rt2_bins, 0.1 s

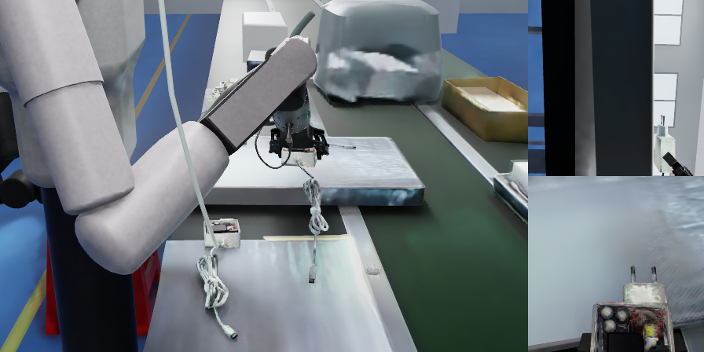R 342 93 134, 16 71 -69, 98 -21 1, 59. L 90 155 39, 100 -4 -1, 1 6 100, 38. Camera 236 -973 506, 4 93 -36, 100 -4 0

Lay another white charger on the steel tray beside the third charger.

0 125 138 127 128 127 130 91 128 128 124 130 128 128 255
